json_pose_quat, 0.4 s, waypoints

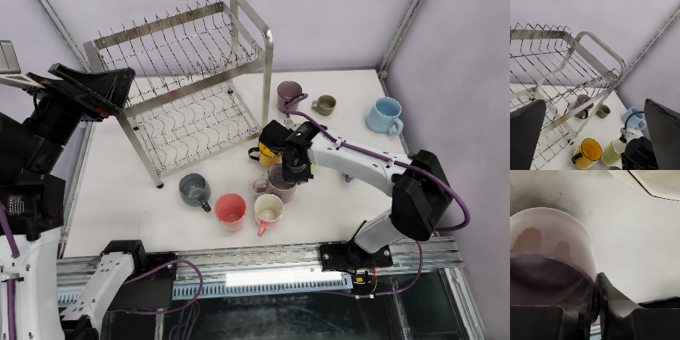R 209 -151 106, 33 -18 -93, -9 -98 16, 6. L 235 221 499, 90 -38 20, -43 -76 50, 91. Camera -155 -4 857, 47 -3 -88, -6 -100 0
{"right": {"position": [0.209, -0.151, 0.106], "rotation": [0.086, 0.981, -0.031, 0.171], "gripper": 0.006}, "left": {"position": [0.235, 0.221, 0.499], "rotation": [0.347, 0.632, 0.042, 0.692], "gripper": 0.091}}

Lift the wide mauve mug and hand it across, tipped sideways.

{"right": {"position": [0.212, -0.149, 0.122], "rotation": [0.080, 0.979, -0.036, 0.181], "gripper": 0.000}}
